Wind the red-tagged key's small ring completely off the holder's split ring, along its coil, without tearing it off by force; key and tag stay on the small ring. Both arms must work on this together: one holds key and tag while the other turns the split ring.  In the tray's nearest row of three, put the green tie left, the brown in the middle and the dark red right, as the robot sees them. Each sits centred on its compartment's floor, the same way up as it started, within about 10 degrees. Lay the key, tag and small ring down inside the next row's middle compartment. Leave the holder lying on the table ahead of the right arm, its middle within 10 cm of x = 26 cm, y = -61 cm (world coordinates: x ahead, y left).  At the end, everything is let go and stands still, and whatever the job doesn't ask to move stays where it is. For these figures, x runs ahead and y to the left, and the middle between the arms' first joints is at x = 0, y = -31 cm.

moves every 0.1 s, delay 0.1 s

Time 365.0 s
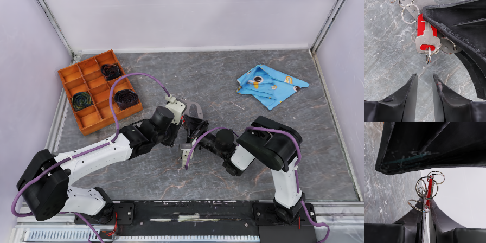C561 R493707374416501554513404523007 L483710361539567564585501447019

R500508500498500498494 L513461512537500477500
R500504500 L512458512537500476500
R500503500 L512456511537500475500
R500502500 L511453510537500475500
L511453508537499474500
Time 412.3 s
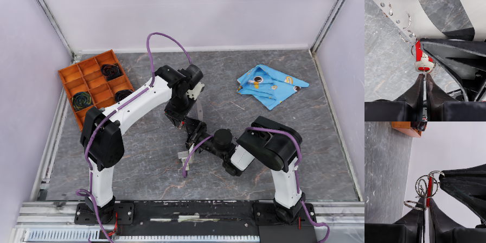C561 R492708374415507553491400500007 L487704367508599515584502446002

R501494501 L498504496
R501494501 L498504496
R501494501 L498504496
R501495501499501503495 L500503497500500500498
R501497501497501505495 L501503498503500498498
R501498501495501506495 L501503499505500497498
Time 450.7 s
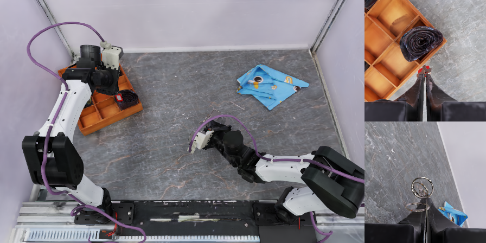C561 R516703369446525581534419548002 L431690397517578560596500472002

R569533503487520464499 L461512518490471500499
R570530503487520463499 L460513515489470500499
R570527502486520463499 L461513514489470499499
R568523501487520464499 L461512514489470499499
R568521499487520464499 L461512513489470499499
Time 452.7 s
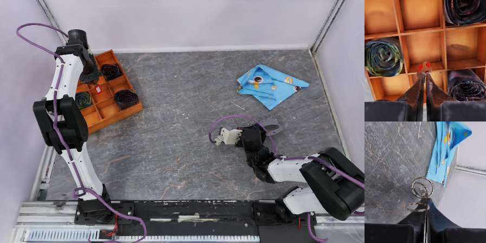C561 R560719373501543590516411542002 L405702414481587545593501537002

R513529481486500487499
R513526482486500488499
R515524484487501488499
R516524484487501488499
R516524484487501488499
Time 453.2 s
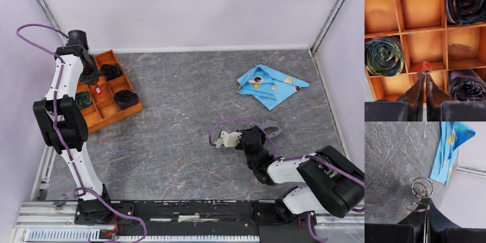C561 R560720371500543590516411543002 L404702414481588544593501538002

R515524485486501487499
R515524485486501487499
R514523486487501488499
R513521487487501489499
R511519488489500491499
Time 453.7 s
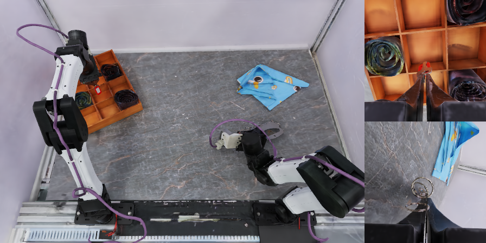C561 R561722370502545589513412545002 L404702414481588544593501538002

R508517489490500492499
R506513491492500494499
R505511493493500495499
R504508495495500497499
R502505497497500499499
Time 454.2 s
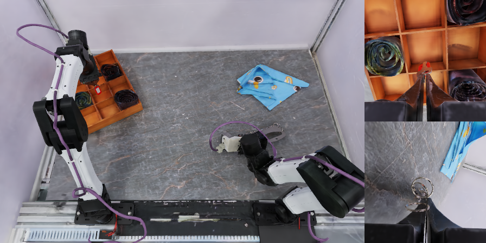C561 R563726368505552585507415552002 L404702414481588544593501538002

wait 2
R498499501
R498499501
R499499501
hold
R499499501
R498499501
R498499501
R498499501
R499499501
R499499501501500501521 L503510497500501500498
R498499501501500501521 L506520495500502500499
R499499501501500501518 L506527495
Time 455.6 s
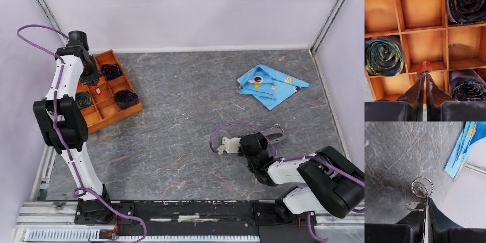C561 R564726367506554584506416553012 L405705413481589543593502538002

R499499501 L505522502504502501499
R499501496498500501500 L503513511507502501499
R498503492496500501500 L501509516509502501498
R498505484492500501500 L498503522508502501499
R498508479489500500500 L497505522506502501499
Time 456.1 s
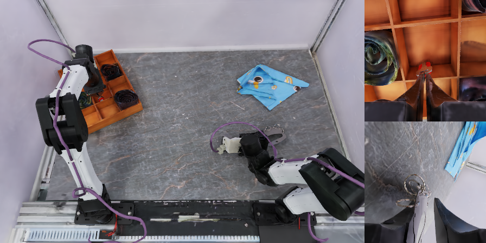C561 R564726366506554584508416554022 L405717410482589541593502538002

R497508472484499500500 L495508521503502501499
R498509468480499499500 L493511524
R500510464476500499500 L492515522
R501513461474500498500 L492514521
R504516457472499497500 L495513517
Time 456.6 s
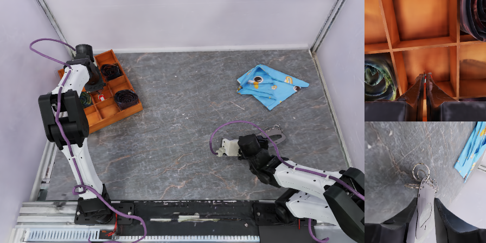C561 R562725359503565576511424564022 L402721417481588543593502537002

R505516455471499496500 L497512515
R505510458474499497500 L499512513
R504503461476499497500 L499513511
R505489468482499497500 L500509510
R505478474487500496500 L501505508
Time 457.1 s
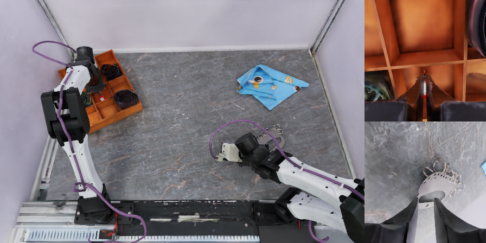C561 R561725349501582558512443581022 L401726419480588543593503537002

R506468481496500496500 L501502507
R507464485501500495500 L501501507
R511467488504500493500 L501500507
R513466494507501492500 L501501507
R514467498508502491500 L501500507
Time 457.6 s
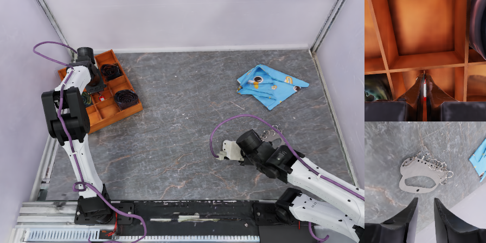C561 R559711345498581559512442580022 L401727419480588543593503537002

R513469500509502491500 L501499506
R511472501509502492500 L500496506
R510481500506502492500 L500496504
R510484500506502493500 L500497503
R509486501506502493500 L500498501
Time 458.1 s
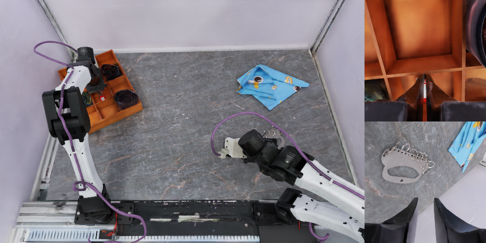C561 R560700346500574568511433573022 L401728421481588544593502536002

R508486501507501494500
R507486502507501494500
R507486502506501494500
R506486503506501494500
R505486503507501495500
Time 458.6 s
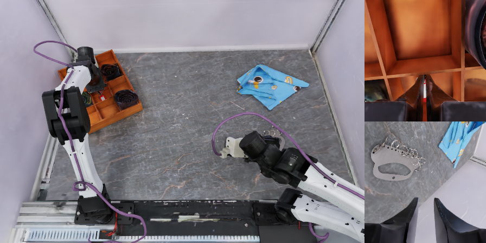C561 R561696347502568573511427568022 L401727421481588544593502536002

R505488503506501494500
R505491502504501495500
R504493502503501495500
R504494502502500495500
R503495501502500496500
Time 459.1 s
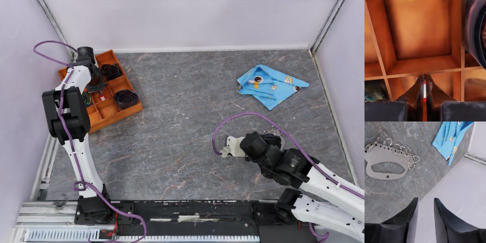C561 R561694347503565576511425565022 L401727421481588544593502536002

R503495501502500496500
R503495501502500496500
R503496501501500496500
R502497501500500496500
R502500500500500497500
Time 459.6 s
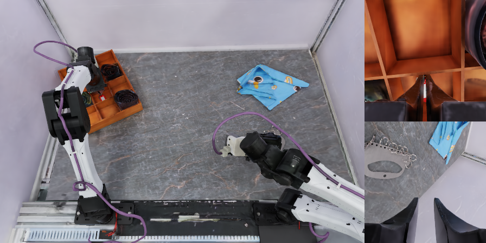C561 R562693348504564577510423563022 L401727421481588544593502536002

R501502499
R501503499
R501503499
R501503499
R501503499
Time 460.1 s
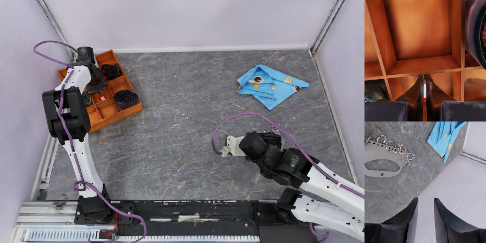C561 R562692348505563577509423563022 L401727421481588544593502536002

R501503500
R501502500
R501502500
R500502500
R500502500
R500502500
R500502500
R500502500
R499502499
R500502499
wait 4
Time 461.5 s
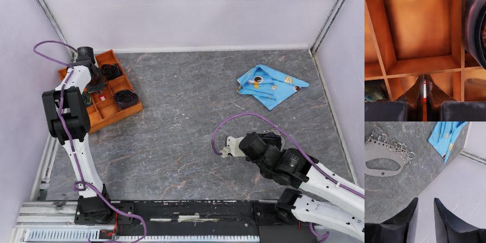C561 R562693347506564577508423563022 L401727421481588544593502536002

hold
L500500500500500500514
L500500500500500500513
L500500500500500500511
hold
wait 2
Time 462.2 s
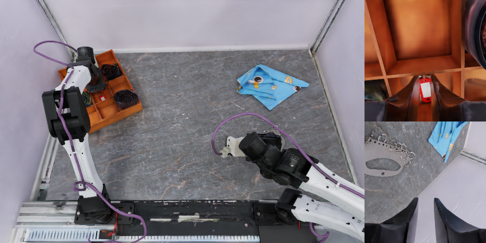C561 R562693347506564577508423563022 L401727421481588544593502536014

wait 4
L501486498
L502473495
L503460494
L504450493
L501439491501500500540
L497433489500500500540
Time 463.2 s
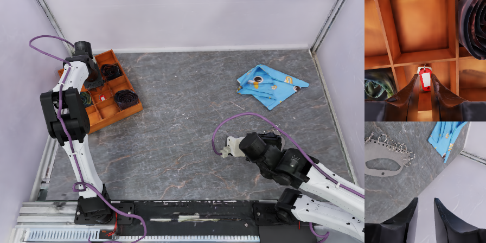C561 R562693347506564577508423563022 L401719421481588544593502536019

L485453480493497497540
L476476471487495494529
L472499465483494493524
L474519465481495493512
L483530469480498493500
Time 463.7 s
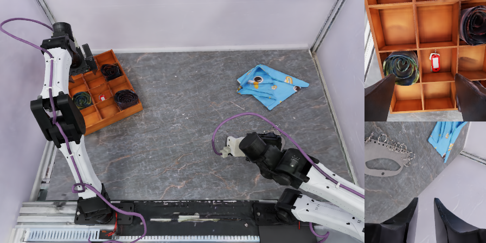C561 R562693347506564577508423563022 L393698417480588542591500542080

L490529475483500493500
L492521481487500494500
L493516485490500495500
L493513488491500496500
L494515489492500497500
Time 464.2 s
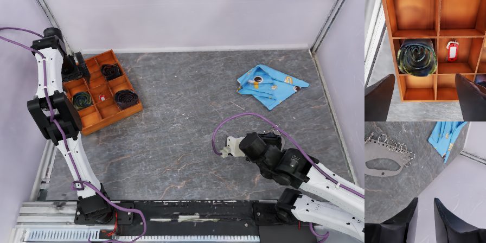C561 R562693347506564577508423563022 L387703411484594529589501545081

L495516489492500497500
L494517488491500496500
L494516489492500496500
L496516492493500497500
L499515492494501497500
